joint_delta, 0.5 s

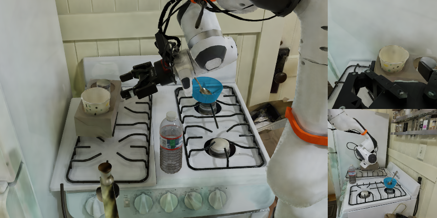R joints 26 9 -16 -135 95 113 38, 499 303 220, 12 95 -29, 99 -13 0, 87. Camera -389 393 759, 80 -20 -57, -24 -97 0

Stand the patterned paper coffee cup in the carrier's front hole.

R501504500504501503498500
